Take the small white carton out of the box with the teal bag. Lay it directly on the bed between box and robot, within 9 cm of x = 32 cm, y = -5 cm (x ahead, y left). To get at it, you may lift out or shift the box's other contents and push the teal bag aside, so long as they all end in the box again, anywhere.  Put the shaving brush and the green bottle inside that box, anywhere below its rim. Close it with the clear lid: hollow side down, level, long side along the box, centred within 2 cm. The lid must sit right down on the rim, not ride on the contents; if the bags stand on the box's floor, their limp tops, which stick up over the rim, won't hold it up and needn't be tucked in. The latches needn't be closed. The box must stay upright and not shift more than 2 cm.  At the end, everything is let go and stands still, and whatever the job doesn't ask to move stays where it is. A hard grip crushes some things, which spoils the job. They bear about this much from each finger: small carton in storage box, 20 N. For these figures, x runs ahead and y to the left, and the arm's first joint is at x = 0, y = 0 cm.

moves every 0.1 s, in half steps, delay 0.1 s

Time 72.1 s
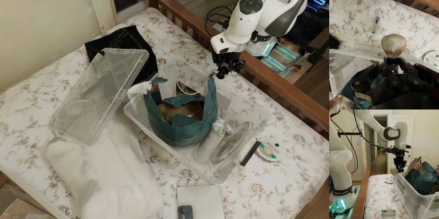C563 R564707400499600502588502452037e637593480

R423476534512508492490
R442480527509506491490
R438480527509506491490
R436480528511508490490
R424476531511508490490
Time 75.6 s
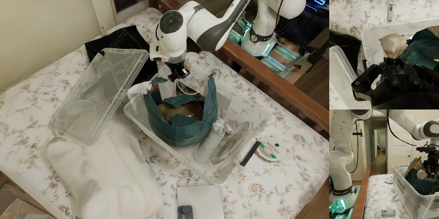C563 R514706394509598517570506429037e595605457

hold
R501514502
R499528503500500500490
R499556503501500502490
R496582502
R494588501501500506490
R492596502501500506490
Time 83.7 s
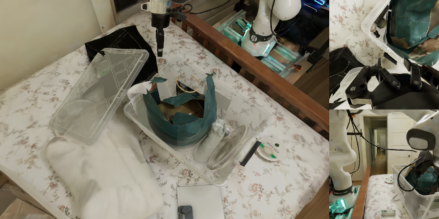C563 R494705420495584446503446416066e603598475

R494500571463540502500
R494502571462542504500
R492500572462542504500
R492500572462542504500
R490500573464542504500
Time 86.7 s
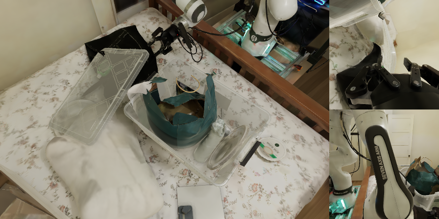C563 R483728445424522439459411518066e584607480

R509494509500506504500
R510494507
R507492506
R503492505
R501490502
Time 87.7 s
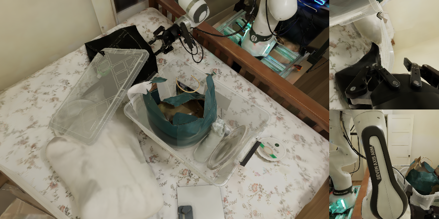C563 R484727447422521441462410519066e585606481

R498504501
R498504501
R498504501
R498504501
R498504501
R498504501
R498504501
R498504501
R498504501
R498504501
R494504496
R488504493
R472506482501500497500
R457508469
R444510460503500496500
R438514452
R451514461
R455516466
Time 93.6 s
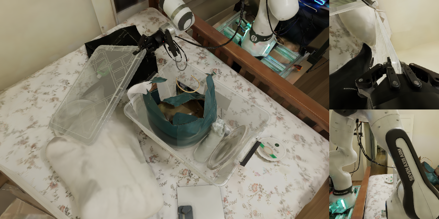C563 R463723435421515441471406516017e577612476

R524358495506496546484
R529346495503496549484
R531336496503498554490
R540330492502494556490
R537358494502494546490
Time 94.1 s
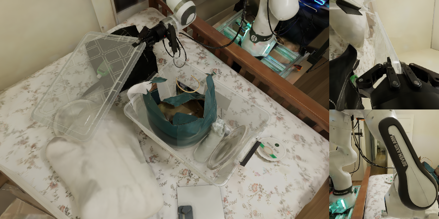C563 R464706433421502439489401511017e584607476

R547360491502492546490
R564370486502484541490
R581370475501476544490
R600382469500468538490
R611394463498464534490
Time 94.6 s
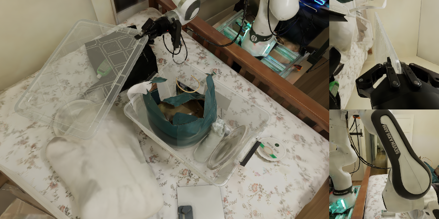C563 R471690429428489432506401510017e591603478

R599412471498470528490
R602422472495468522490
R606428472493466519490
R604430473492464517490
R611430472492462515490
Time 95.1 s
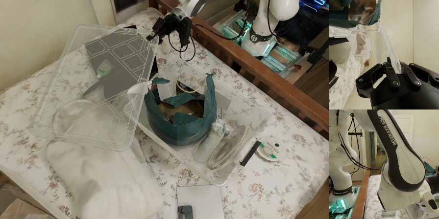C563 R486686421443487419509401510017e596600479

R614428471489462514490
R609430473489464514490
R611430472488462512490
R614430471488460512490
R608430476488462512490
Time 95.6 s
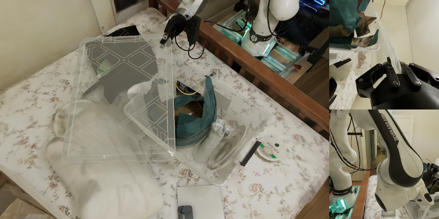C563 R499685415460487409507401511017e599599479

R612432474488462512490
R613434472490460511490
R605436475489464510490
R609438469491462509490
R614440464492460511490
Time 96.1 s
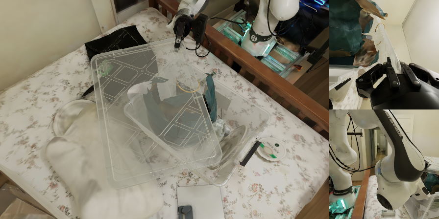C563 R514683409480487403505401512017e601598479

R606442466492462511490
R610444462493460510490
R611446459493458510490
R600446464493462510490
R603448461495460509490
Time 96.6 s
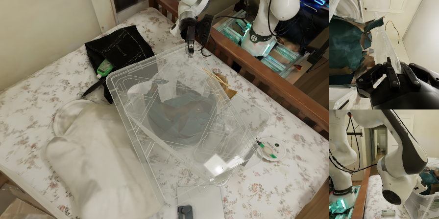C563 R530683400504490401504401510017e603598478

R602450459495458509490
R594450465495462509490
R596452464495460509490
R599454462497458508490
R588454470495462509490
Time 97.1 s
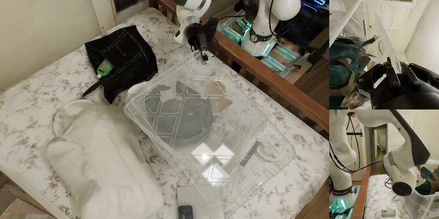C563 R542684392522495403505400506017e604597476

R586466471495466509490
R578474477496470511490
R568478484495476509490
R555488490496482511490
R544492495494486511490
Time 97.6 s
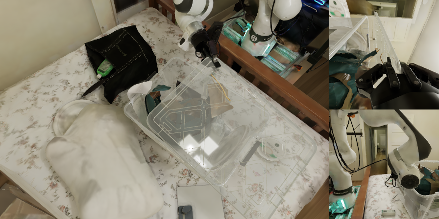C563 R554685386538501407507400502017e604597474

R537494498493490512490
R536494501491492513490
R534492502490492511490
R535490504489492510490
R533488504489492510490
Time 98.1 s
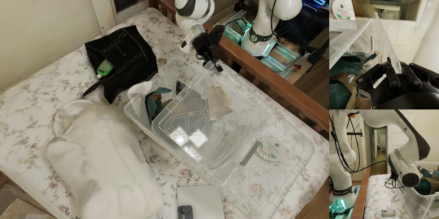C563 R556689384540505408510400499017e604597473

R533488504489492510490
R532488503489492510490
R532484503489492510490
R531478505486492509490
R529474506486492509490
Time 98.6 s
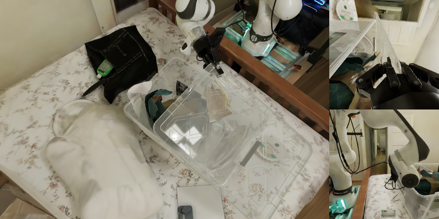C563 R557692383540507409511401498017e603598473

R528472507486494507490
R526470508487494506490
R526470508487494506490
R524470509487494506490
R519472509490496502490
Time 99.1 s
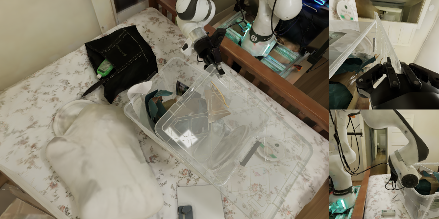C563 R559692383542505409514401501017e604598473

R513478509494498501490
R506486508
R502492504
hold
hold
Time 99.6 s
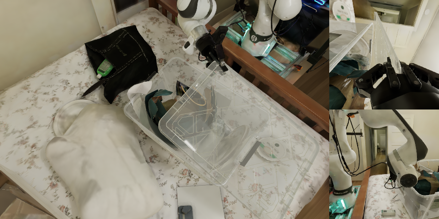C563 R561689385543503410515401504017e605597474

hold
R497504499
R497504499
R497504499
R497506499
R497510499
R498520501498500501490
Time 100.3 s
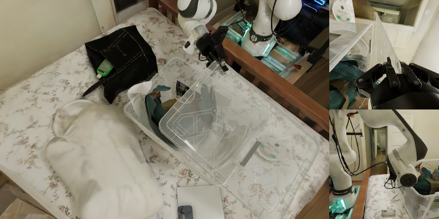C563 R561689384543503410515401504017e605597474

R501530502
R502542504497500504490
R503548505
R498544501495502504490
R491540495
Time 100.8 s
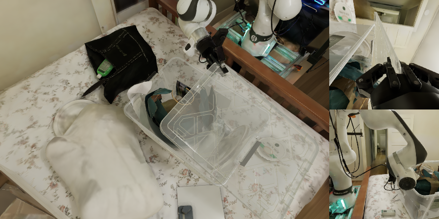C563 R562693385543502410515401505017e602598473

R485530487
R478520482
R475514481503502501490
R477510480
R483510482506504499490
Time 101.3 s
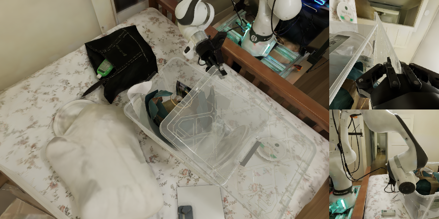C563 R562696385543501410515401506017e599600472

R486510484507504497490
R488508484506504495490
R489506485506504495490
R491504485505504496490
R491504485505504497490
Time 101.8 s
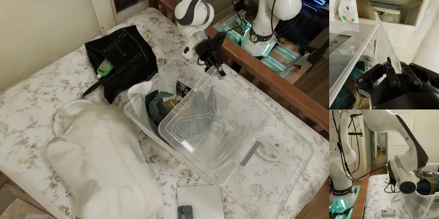C563 R561697384542503409514401503017e598600472

R491502485504504498524
R491502486502502499524
R491500491502502499524
R496506497504500500515
R499510503504500500506
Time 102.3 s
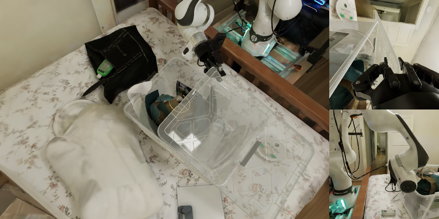C563 R560696382541503409513401503041e599600471

R502512504
R502512504
R502510504
R502508504
R504506503
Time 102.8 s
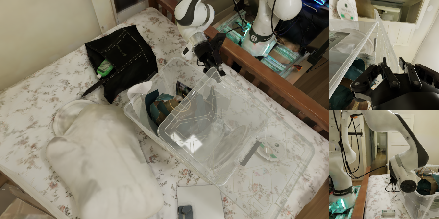C563 R559697382541504409513401502040e599600471

R504504503
R504504503
R504508505504498498500
R503510505510500498500
R502522510522500496500
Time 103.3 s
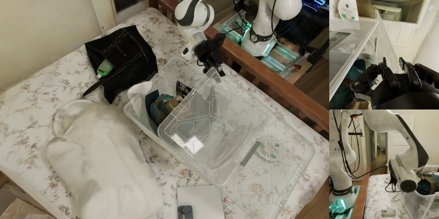C563 R559698382540505409513401501040e599600471

R501530513532500494500
R501532517540500492500
R502532519547500491500
R498526529541500494500
R494520540536500496500
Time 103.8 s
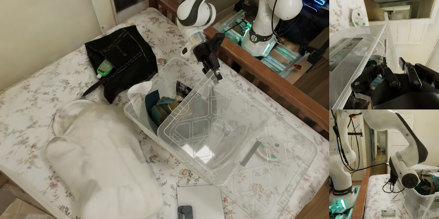C563 R558706384541525412507403476040e602598471

R488514554524500500500
R482512566516500501500
R477508573512500501500
R476508571508500503500
R481502558505500502500
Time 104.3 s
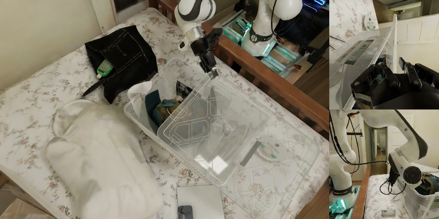C563 R555709393541535416508407465040e605597473

R486498546504498500500
R489496538
R491494533503498501500
R491492528
R492490526
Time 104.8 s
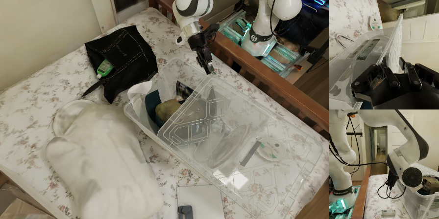C563 R552711400539539417509408462040e604597475

R495490522
R495490522
R495492522500496500500
R494490520
R497490517
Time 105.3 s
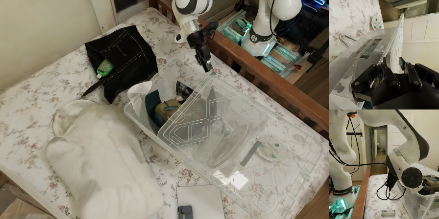C563 R551711403539540417510409460040e605597475

R499488512
R501488511
R502488508
R502488508
R499490507
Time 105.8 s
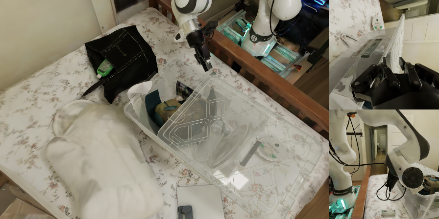C563 R550711404539540417510409460040e605597476

R498494505
R499496503
hold
hold
hold
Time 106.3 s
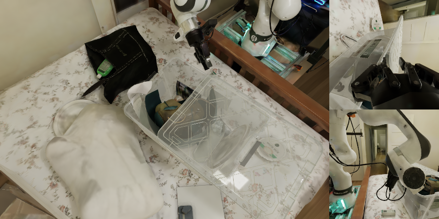C563 R550710405540539417510408461040e605597476

hold
R495498504501500502506
R488494508504498503506
R473482522506498508520
R457470531509498514516
R446458541508498518530
R439454544509496520521
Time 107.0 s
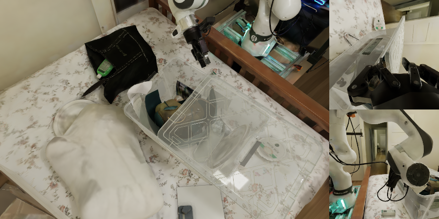C563 R546708408540543419514410459061e605597477

R430460544510496522523
R419472540510496522514
R432484530508496518507
R425498524510496517500
R417510521511494519500
